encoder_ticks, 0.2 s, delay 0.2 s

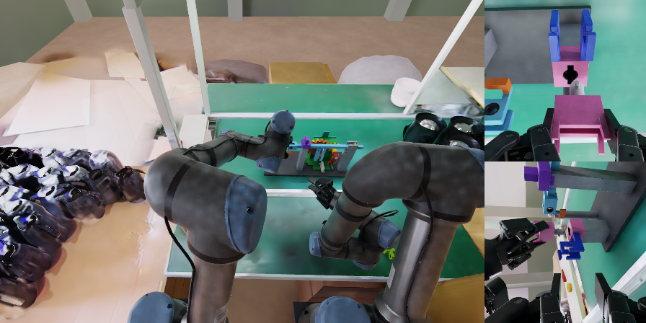R joints -96 -123 -148 72 130 73, 450 -244 159, 79 56 -26, -18 -19 -97, 34. L joints -111 -116 -97 -28 101 -197, 653 -106 166, 52 0 -86, 3 100 2, 47. Camera -85 -1 914, 65 2 -76, 3 -100 -1
955,644,363,2867,3524,2881,34,782,729,949,1724,3196,-197,47

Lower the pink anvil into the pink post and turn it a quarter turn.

955,644,363,2867,3524,2881,34,777,725,954,1718,3196,-214,7
